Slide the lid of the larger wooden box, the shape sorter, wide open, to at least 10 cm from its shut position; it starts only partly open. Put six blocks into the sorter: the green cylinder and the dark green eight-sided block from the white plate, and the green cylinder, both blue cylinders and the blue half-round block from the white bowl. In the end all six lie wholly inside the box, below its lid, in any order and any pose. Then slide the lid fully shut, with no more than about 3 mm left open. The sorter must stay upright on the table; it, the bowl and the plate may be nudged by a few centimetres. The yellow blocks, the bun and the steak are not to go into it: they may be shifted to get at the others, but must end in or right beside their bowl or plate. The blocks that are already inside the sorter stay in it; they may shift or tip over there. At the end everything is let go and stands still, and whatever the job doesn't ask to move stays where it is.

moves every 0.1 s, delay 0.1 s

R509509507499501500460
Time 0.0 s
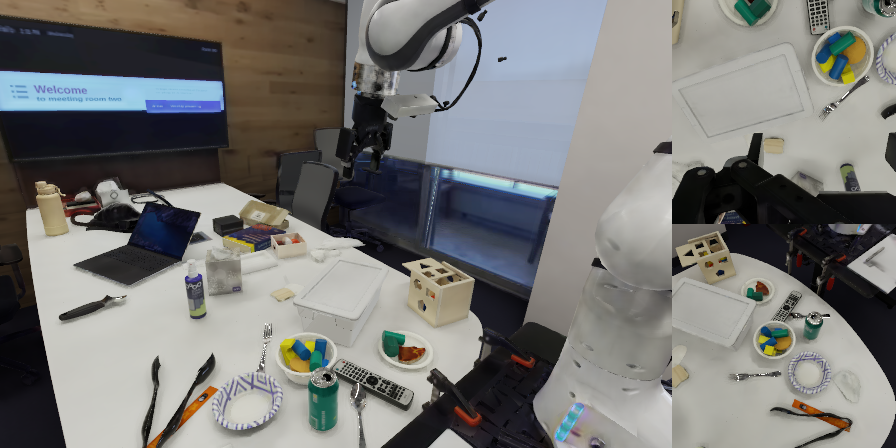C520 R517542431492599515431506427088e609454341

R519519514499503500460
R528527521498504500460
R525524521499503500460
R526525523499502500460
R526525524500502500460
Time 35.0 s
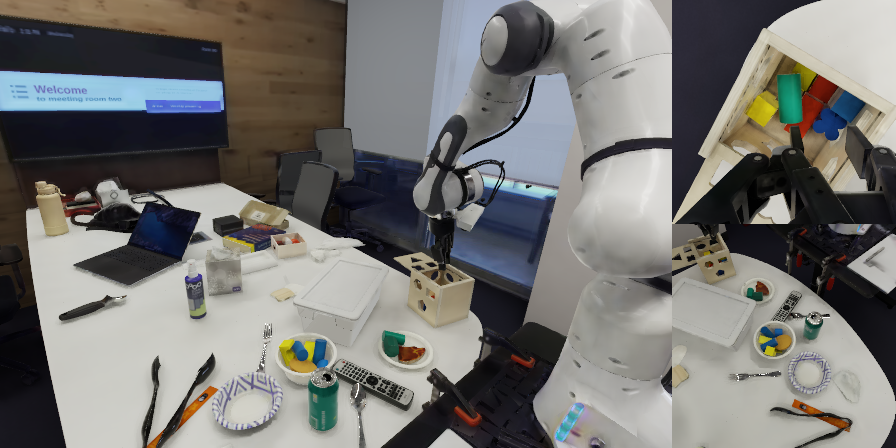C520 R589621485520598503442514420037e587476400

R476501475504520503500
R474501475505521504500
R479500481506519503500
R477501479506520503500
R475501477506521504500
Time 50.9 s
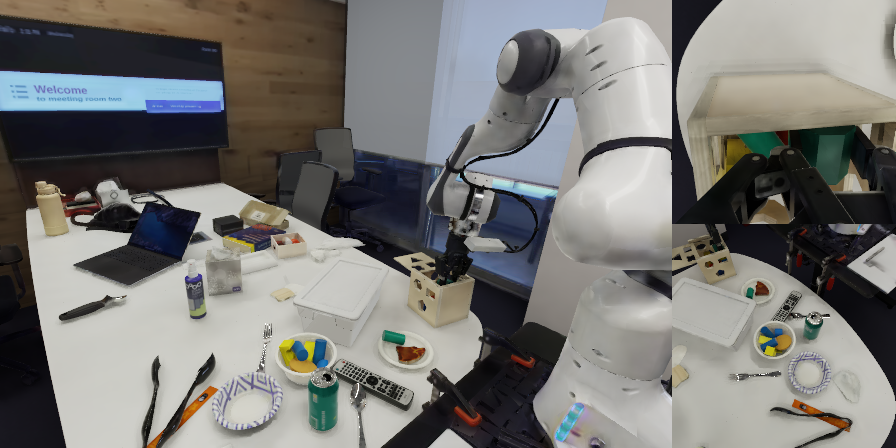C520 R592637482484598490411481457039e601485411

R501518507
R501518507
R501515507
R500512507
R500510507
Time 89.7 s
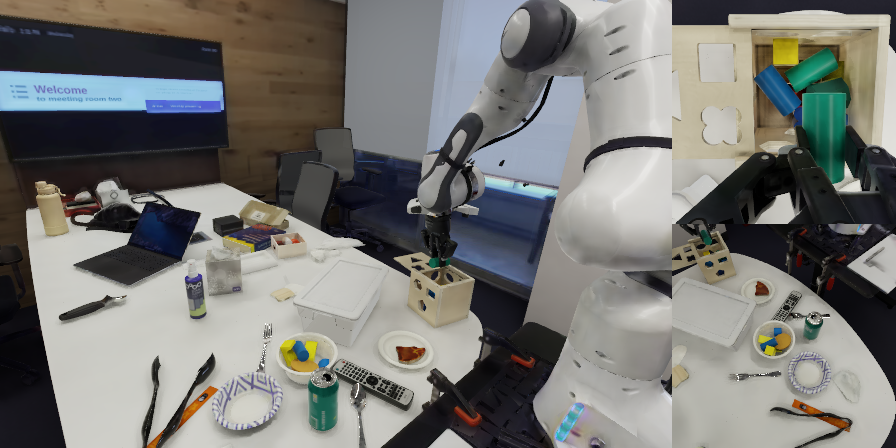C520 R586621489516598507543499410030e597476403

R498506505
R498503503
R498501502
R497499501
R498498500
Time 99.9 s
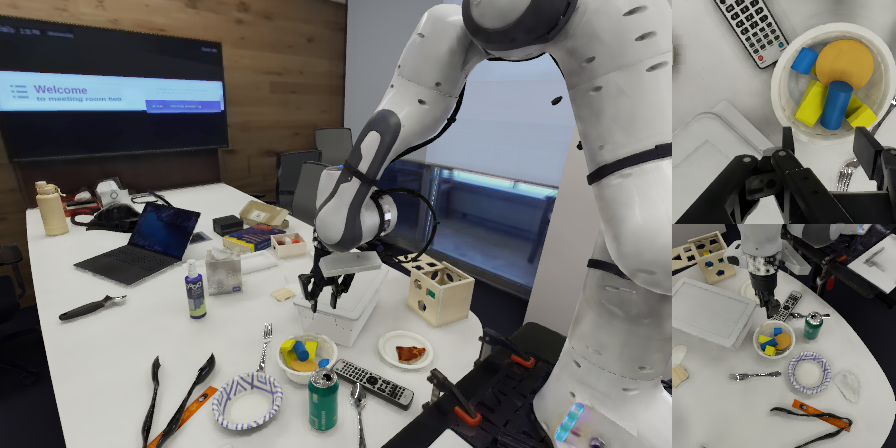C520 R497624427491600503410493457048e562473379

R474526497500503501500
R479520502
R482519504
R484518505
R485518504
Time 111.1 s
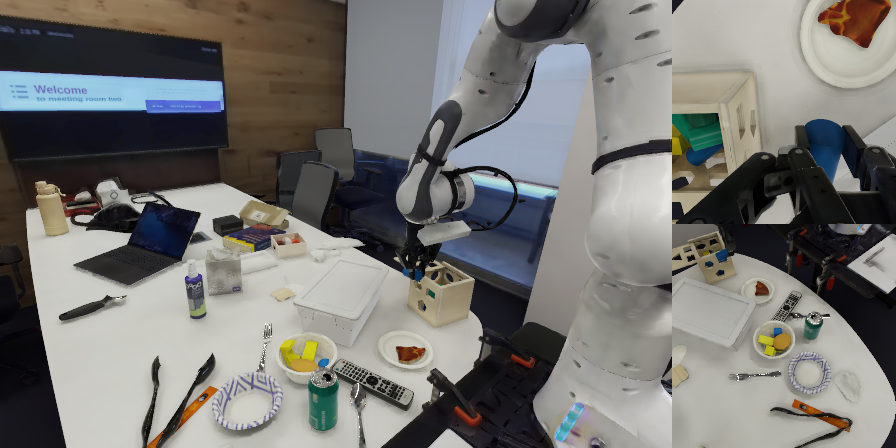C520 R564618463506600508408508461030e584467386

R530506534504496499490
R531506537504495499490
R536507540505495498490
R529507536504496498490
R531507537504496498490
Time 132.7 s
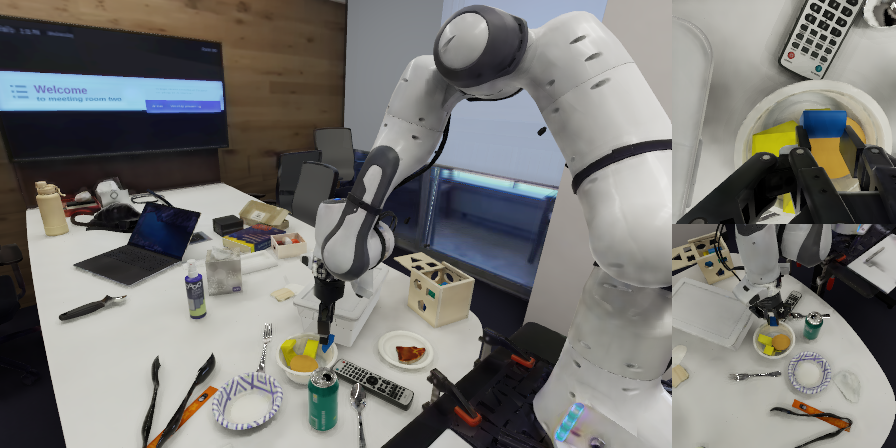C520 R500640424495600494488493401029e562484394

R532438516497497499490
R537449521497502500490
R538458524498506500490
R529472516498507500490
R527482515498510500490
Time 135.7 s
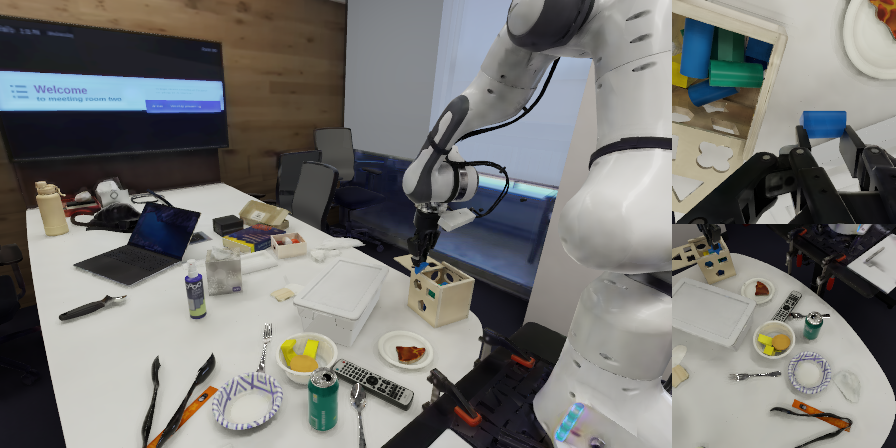C520 R569616479496600505426500433029e594470395

R518508532499510502490
R520508532498510502490
R521509533498511502490
R521508534498511502490
R518508531498510502490
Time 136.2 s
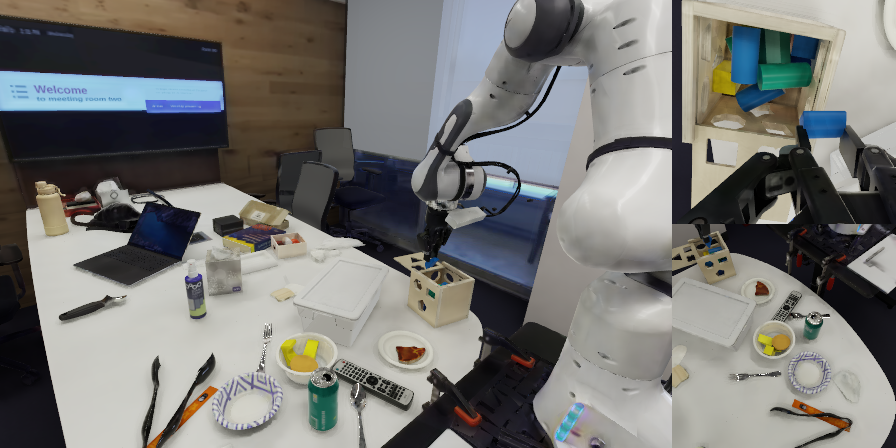C520 R580616489497600508418502443029e596473399

R515508528498509503490
R511508524498507503490
R508508522498506503490
R505508519498505502490
R503508517498505502490
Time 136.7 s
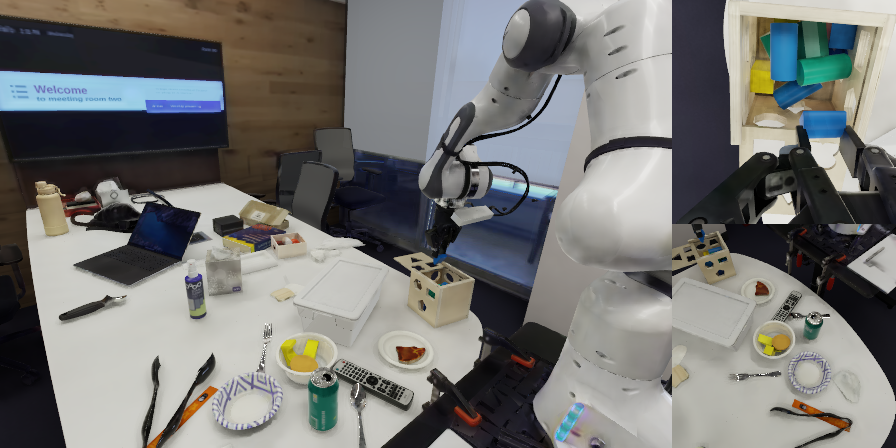C520 R588616496498600509413502451029e598476402

R501507515497504503490
R500507514497504503490
R501507514497504503490
R501507514498504502490
R500507512498503502490
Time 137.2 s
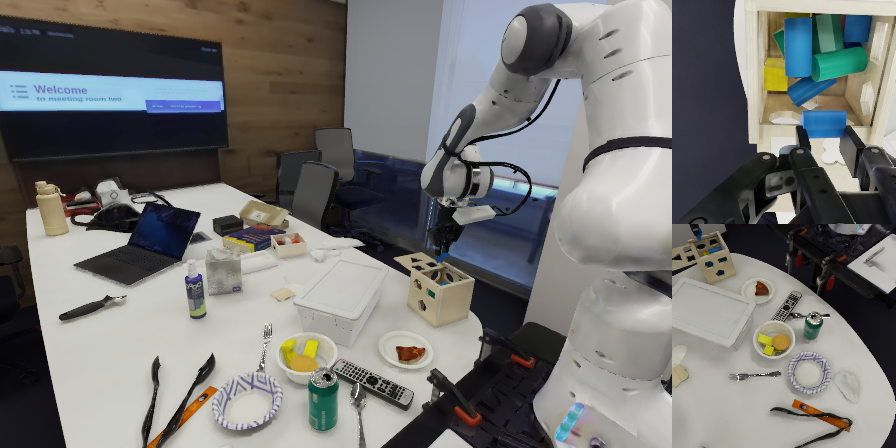C520 R591617499498600509411502454029e598477404

R497507510498502503490
R495506508498501503490
R494506507498501503490
R493506506498501503490
R493506506498501503490
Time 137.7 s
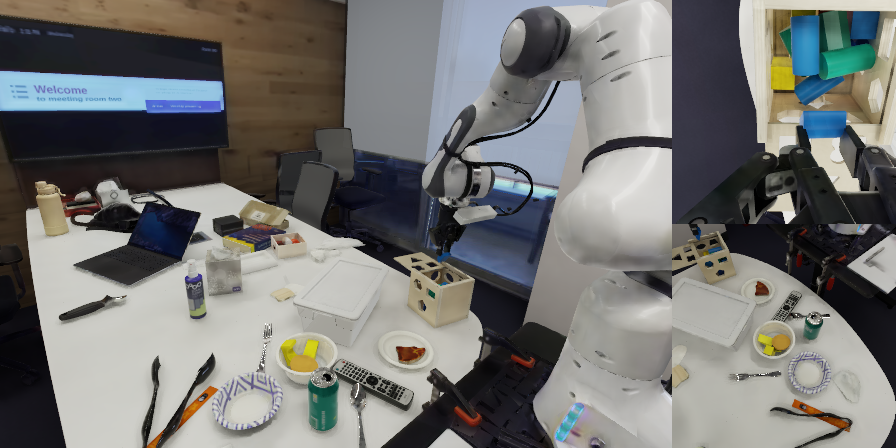C520 R592617501498600509410502456029e598478405

R494506506498500502490
R494504505
R496503503
R498501501
hold
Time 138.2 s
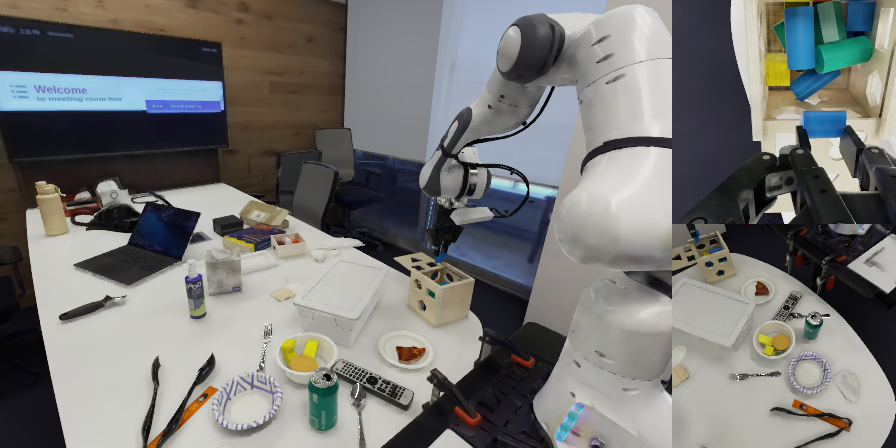C520 R590619502496600508410500457029e598480407

R501498498
R501498498
R501498498
R501498498
R501498498
R501498498
R501498498
R501498498
R501513498
R500527498
R500537498
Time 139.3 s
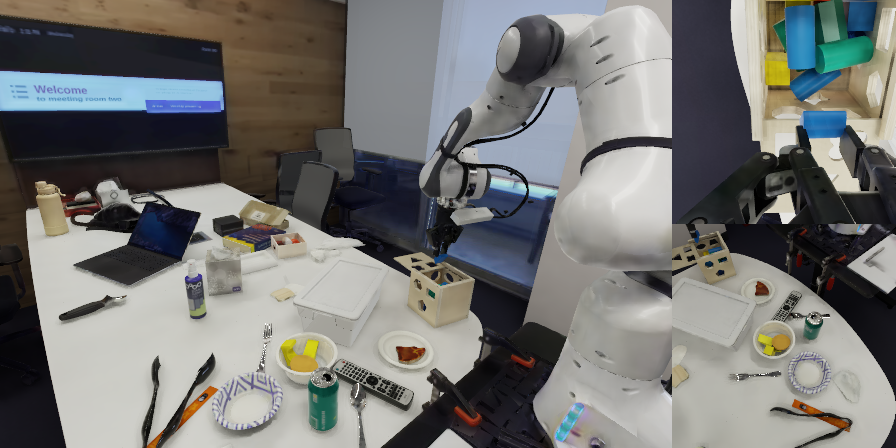C520 R591619502496600507410500456029e598481407

R499536501
R499535504
R499531507
R498527509
R498524510
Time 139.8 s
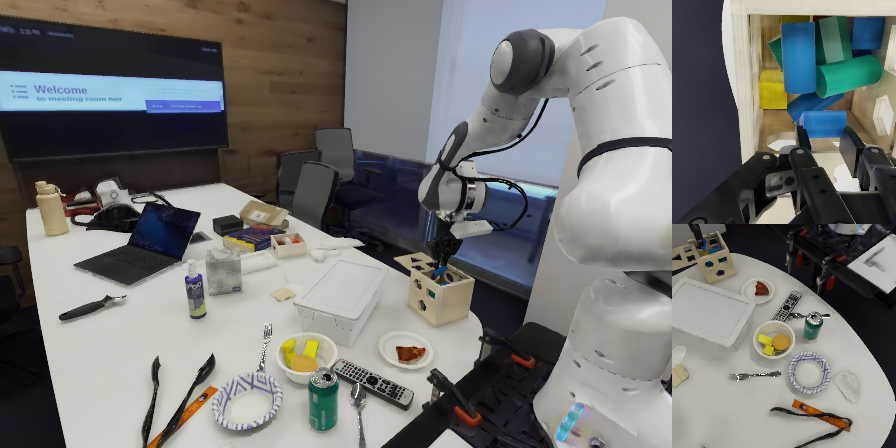C520 R591629499496600505410499456029e598485411

R498522511
R498520510
R499518510
R499517510
R498517510
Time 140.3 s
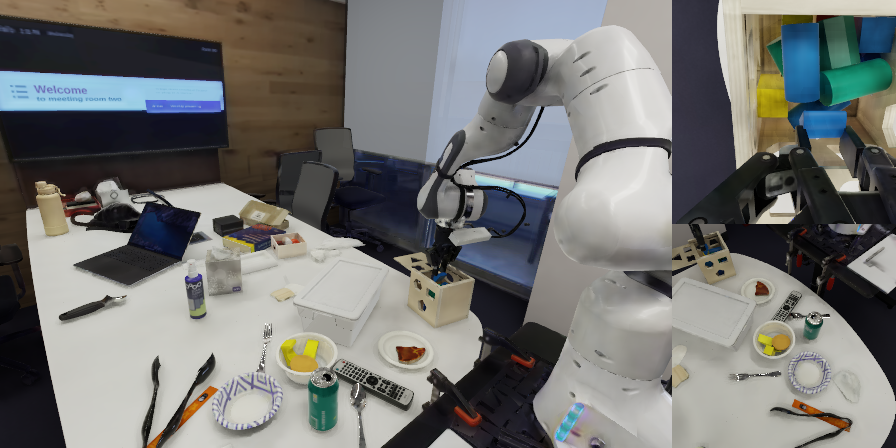C520 R591635499496600505410499456029e598489413

R498516510
R498513509
R498511509
R498508509
R498507509
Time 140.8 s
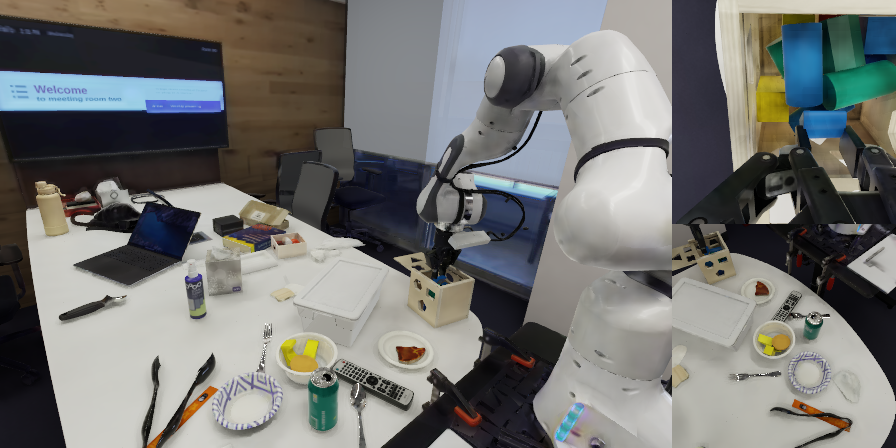C520 R591637500496600505410499456029e598490415

R498507509
R499507508
R499507507
R499506505
R500503503
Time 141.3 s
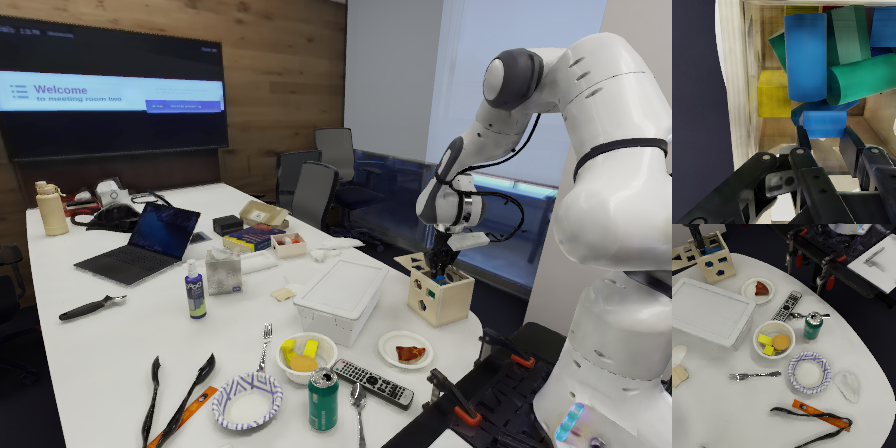C520 R591639501496600507410500456029e598492416

hold
hold
R500498500
R500498499
R500499498
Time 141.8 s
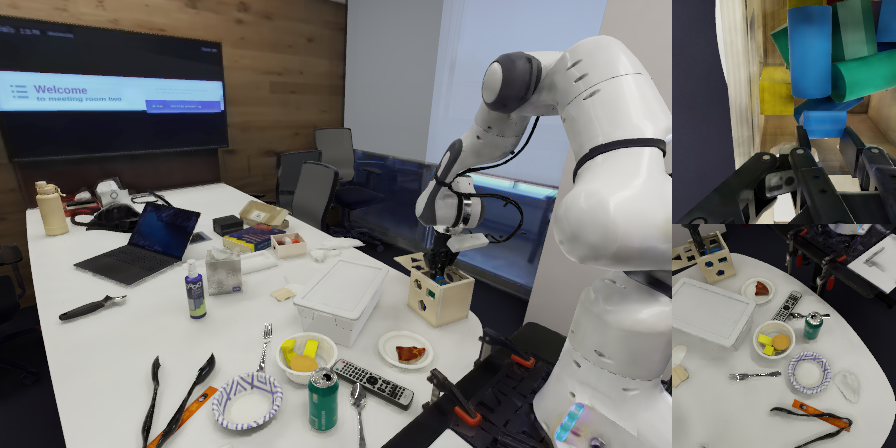C520 R591639502496600508410500456029e598493416

R500499498
R500499498
R500499498
R500499498
R500499498
R500499498499500500514
R500499498499500500508
R500499498499500500508
R500499498
R500499498
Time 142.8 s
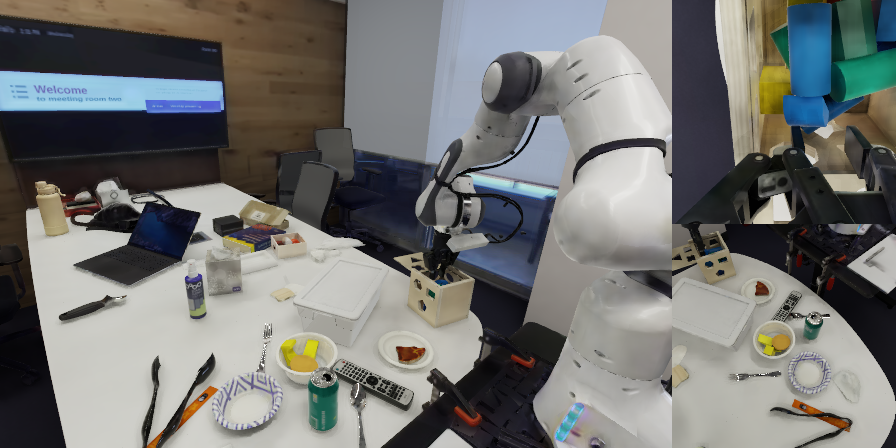C520 R591639502496600508410500456036e597493416

R500499498
R500499498
R500499499
hold
hold
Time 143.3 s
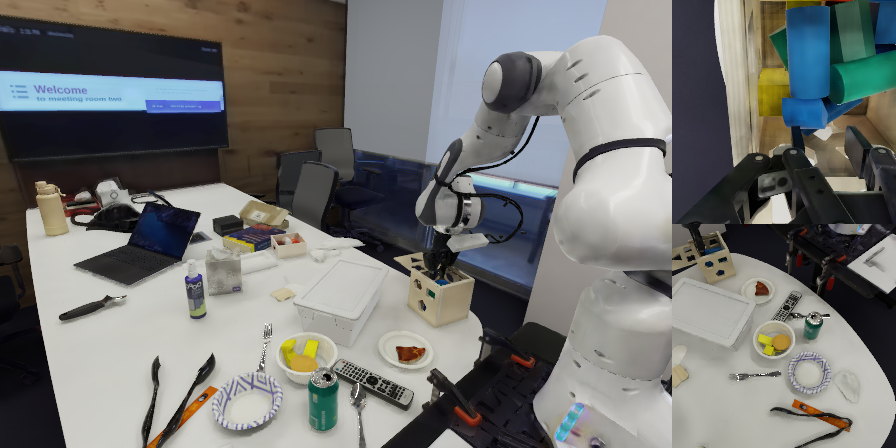C520 R591639502496600507410500456036e598493416

hold
hold
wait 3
R502480497
R503461493
R502455496
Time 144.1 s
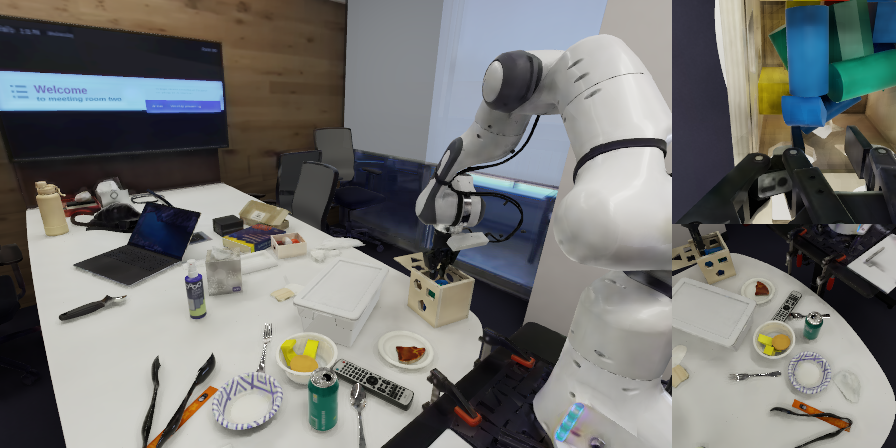C520 R590638502496600507410499456036e598491415

R500456499
R497467505501500500500
R495479510
R488493521504500501500
R481502532507500502500
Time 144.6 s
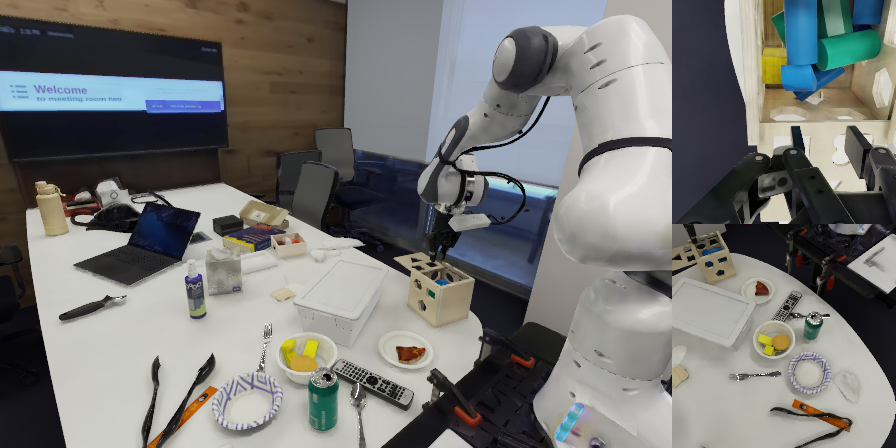C520 R589624505494600508410499456036e598484410

R479506536508501503500
R477511543510501503500
R477515548511501504500
R478517548510501503500
R477518551510501504500
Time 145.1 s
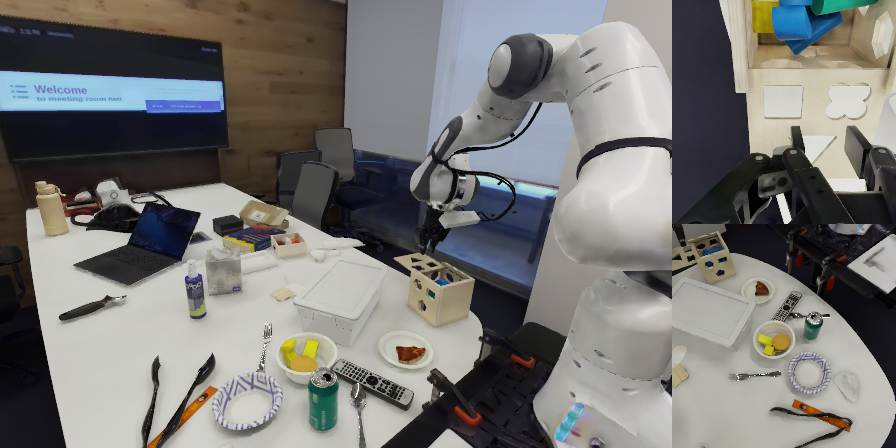C520 R582622515491598516410499456036e597488413

R478517552510501504500
R479516550510501504500
R484514540508501503500
R487513535508501503500
R488512532507501502500
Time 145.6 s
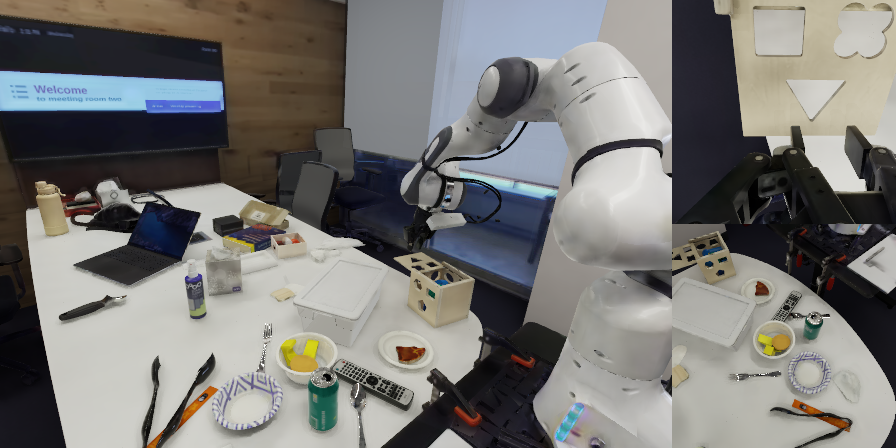C520 R575625527487596524410499456036e596496418

R489511530507501502500
R489511527506501502500
R490511524506501502500
R491510522505501502500
R492510520505501502500
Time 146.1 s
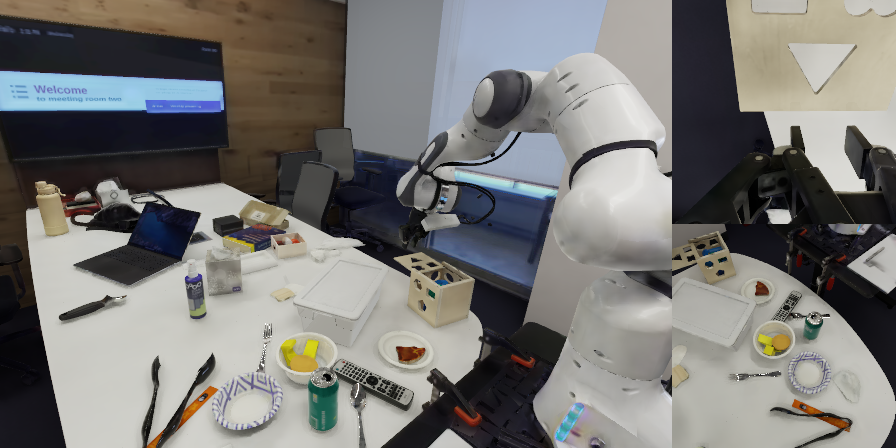C520 R572626534485595528410499456036e596501421

R492509519505501501500
R493509519505500501500
R493509517505500501500
R494509514504500501500
R496509512504500501500
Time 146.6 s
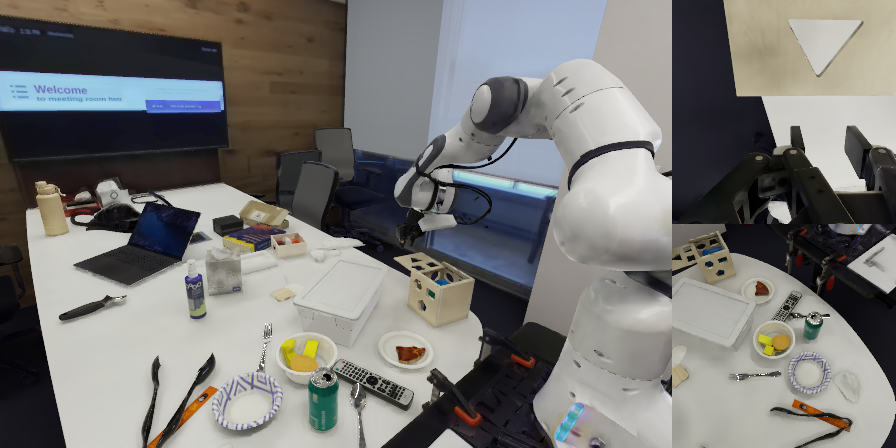C520 R570626537484594530410499456036e595504422

R497508510504501500500
R498508509503501500500
R498507508503500500500
R498507507
R498505505
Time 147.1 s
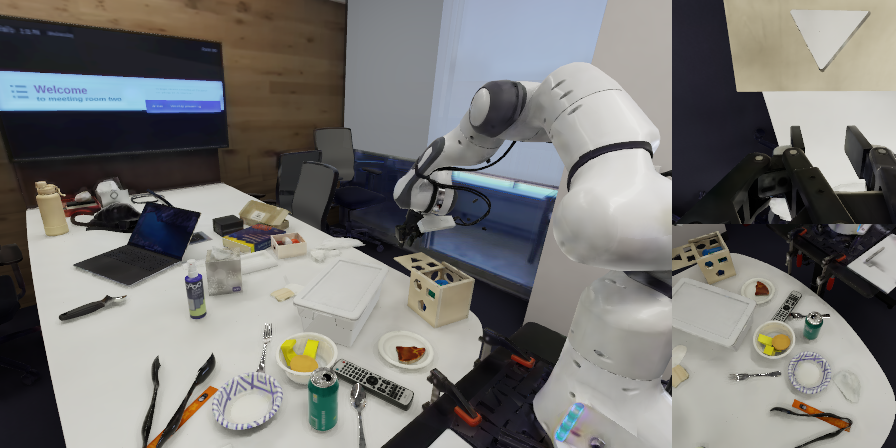C520 R570627539484593532410499456036e595505422

R498503503
hold
hold
R500498499
R500498499
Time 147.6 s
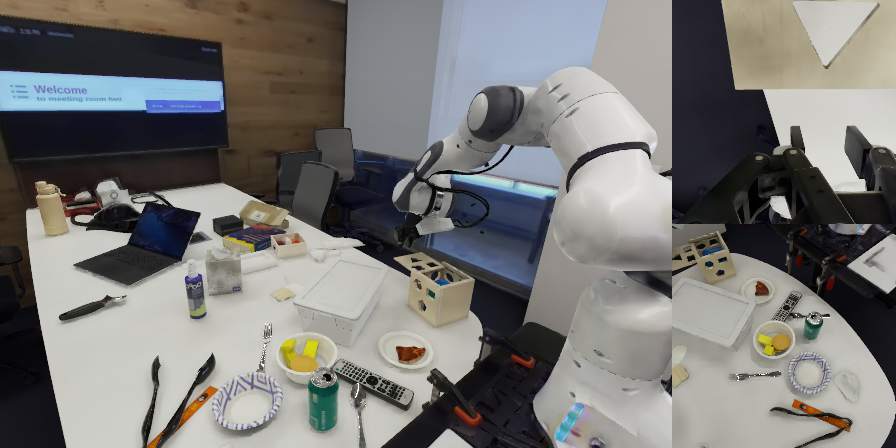C520 R569629540483593533410499456036e595508423

R500499498
R500499498
R500499498
R500499498
R500499498
R500499498
R501504497500500500464
R501510497500500500464
R501515497500500500467
R501519497500500500477
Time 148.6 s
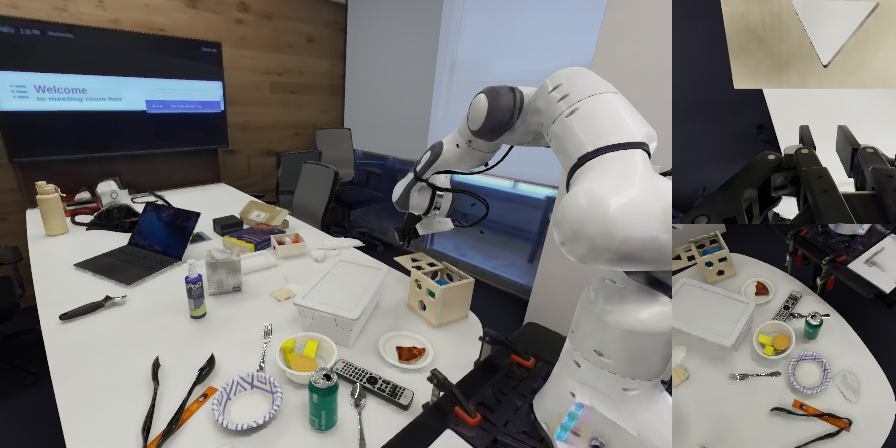C520 R569629540483593533410500456018e595508423

R502520497500500500487
R502518497
R508513485
R515508474
R519505465
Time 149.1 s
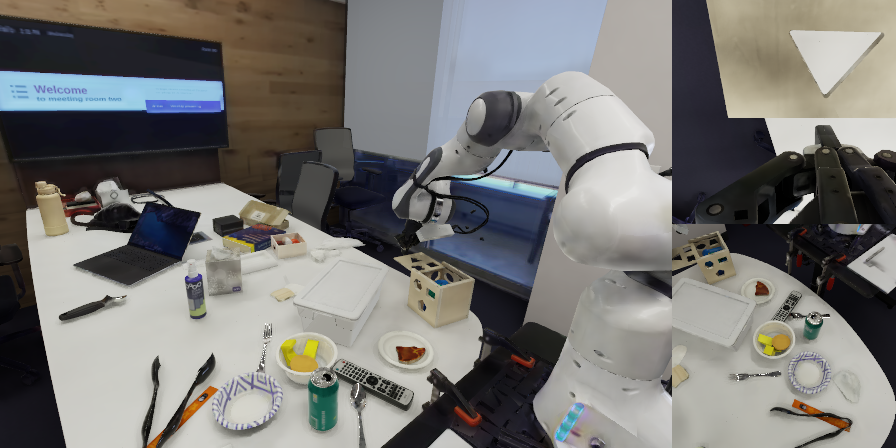C520 R570635538484593532410500456000e595509424

R522500456
R523496451
R522494450
R518494456
R516494461
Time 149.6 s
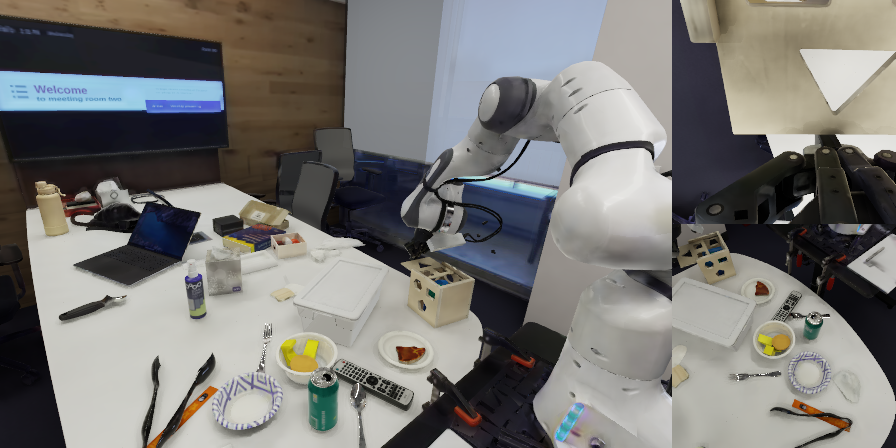C520 R576637527484593534410500456000e600504422

R513494466
R511494470
R510495473
R509495477
R508495480
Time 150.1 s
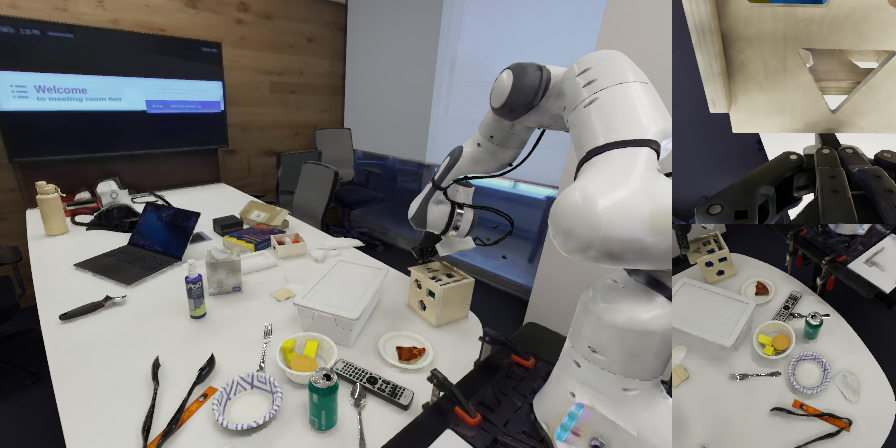C520 R580637518484593533410500456000e604498420

R507495482
R507495483
R507496483
R506496485
R504496488
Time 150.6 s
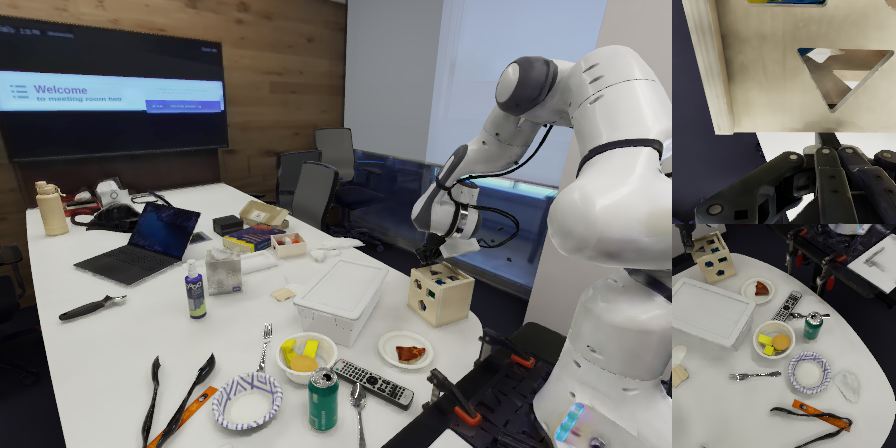C520 R582636514484593533410500456000e606496419

R503496490
R502496492
R502496493
R503496494
R503497494
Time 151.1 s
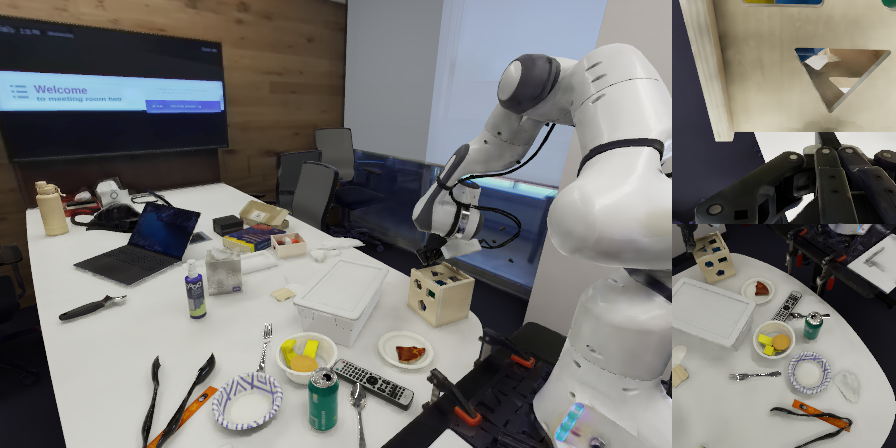C520 R582636513484593533410500456000e606495418

R502498496
R501499498
hold
hold
hold
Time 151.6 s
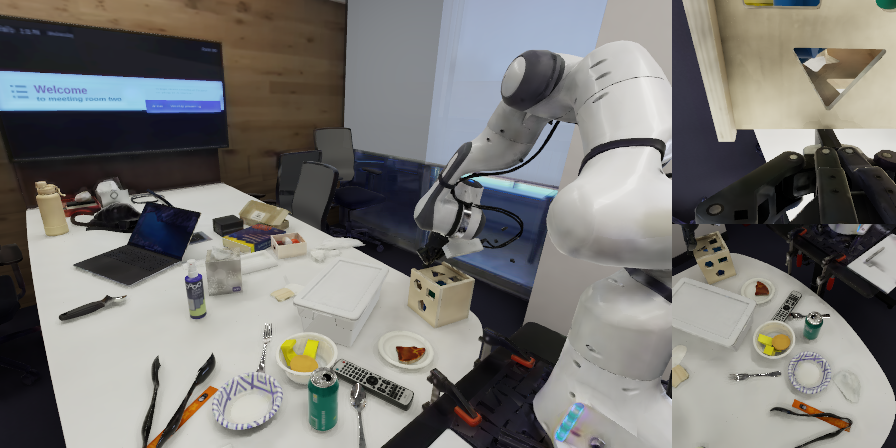C520 R583635512483593533410499456000e607494417

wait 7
R497498506500500500540
R494493513500500500540
R493488515500500500540
R491482518500500500540
R492469517500500500540
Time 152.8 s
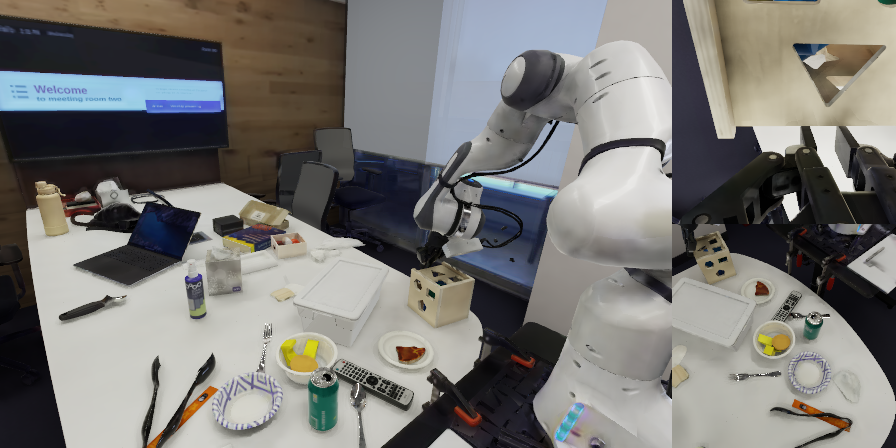C520 R582635512483593533410499456026e607494417

R494458516500501500540
R495449513500501499540
R496445511499501499538
R497458507499502499529
R497472503499503500519
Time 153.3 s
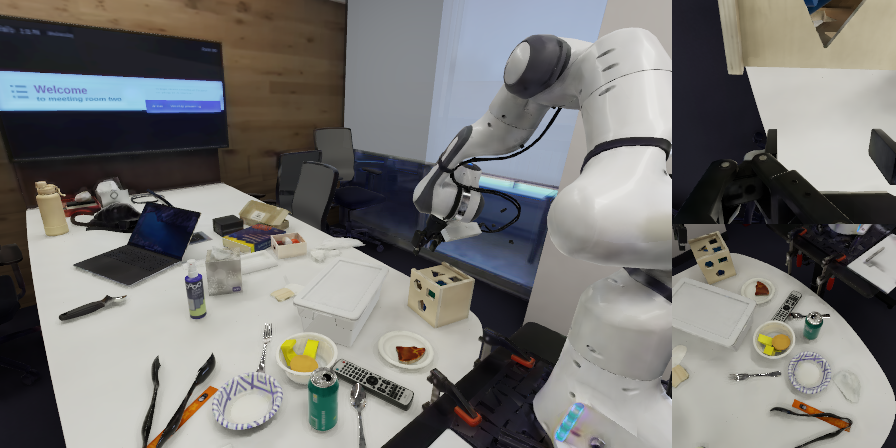C520 R581622517482593534411500454073e606488414

R498486500499503500510
R499494500499503500500
R499496501
R499495503
R498494503
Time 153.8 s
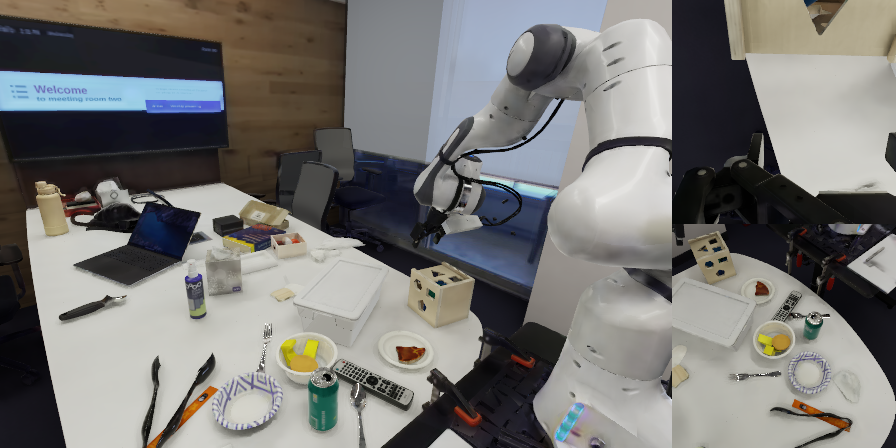C520 R581618516483593533411500455088e605485411

R498494503
R498495503
R500498503
R501500502
R501502502
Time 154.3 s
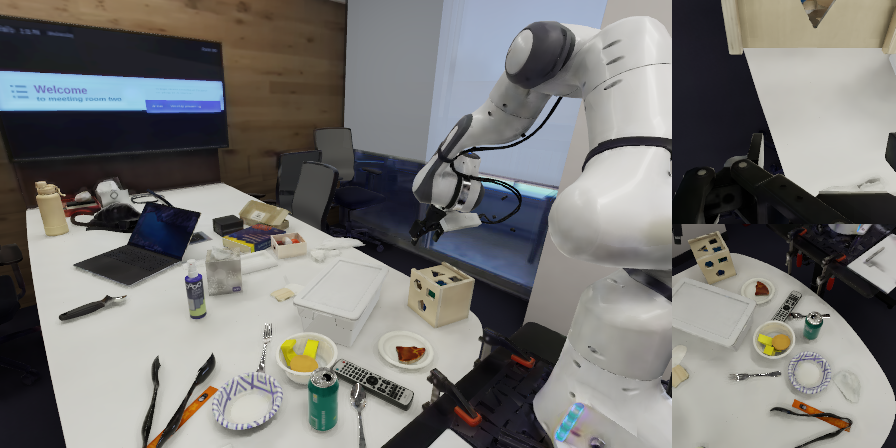C520 R580616517483593533410499457088e604484410

R500502502
R500502502
R500502502
R500502501
R500502501
R500502501
R500502501
R500502501
R500502501
hold
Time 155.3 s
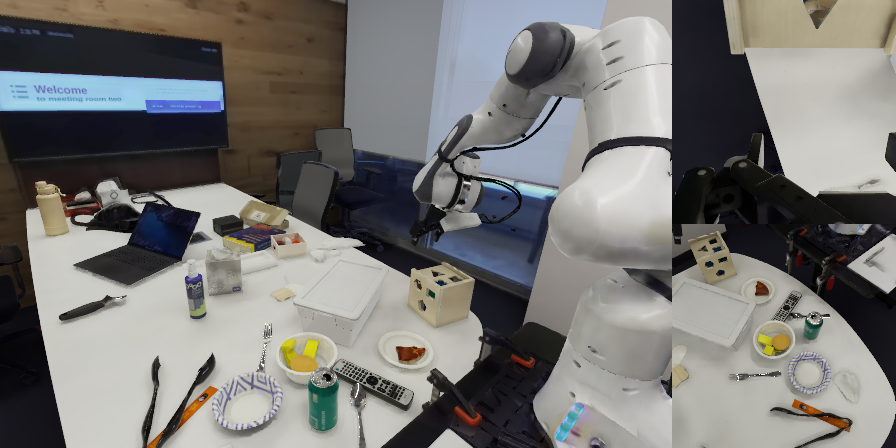C520 R580617517483593533410500456088e604484411

hold
hold
hold
hold
hold
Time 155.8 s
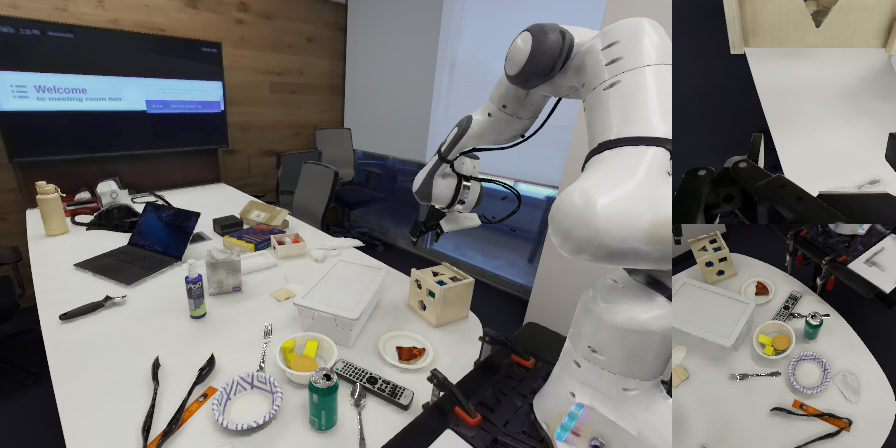C520 R580617517483593533410500456088e604485411

hold
hold
hold
hold
hold
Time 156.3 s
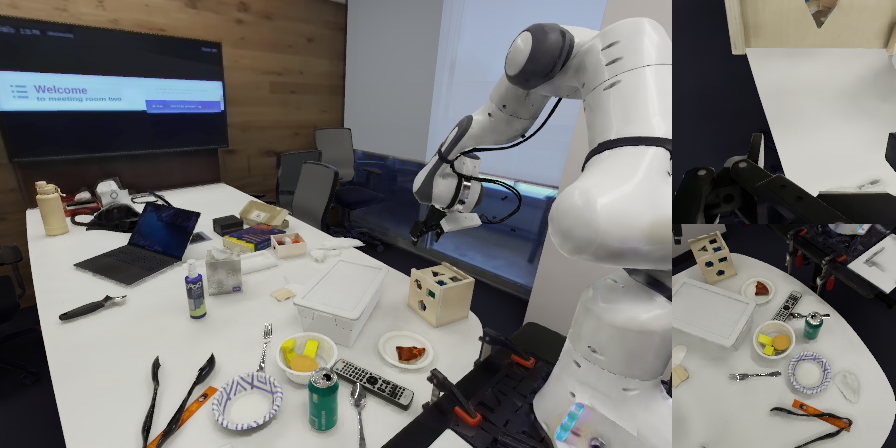C520 R580617517483593533410500456088e604485411

hold
hold
hold
hold
